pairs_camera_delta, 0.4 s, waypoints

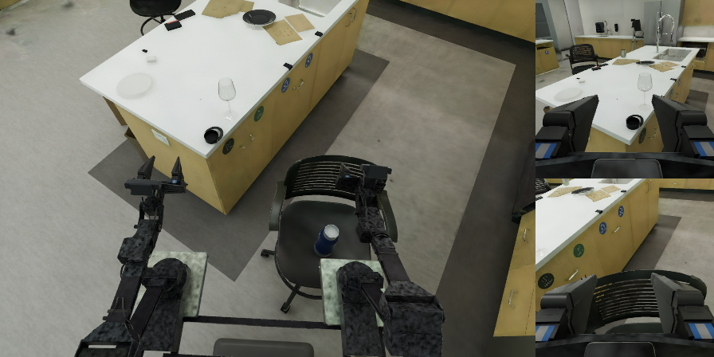R 288 -39 950, 4 -67 74, 99 12 6, 69. L -307 -56 847, 2 -89 46, 100 4 4, 69. Camera 1112, 0 -51 -86

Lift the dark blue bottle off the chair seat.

R: position x=-4 y=+51 z=+127 rotation rx=-25.7 ry=-5.8 rz=+9.0
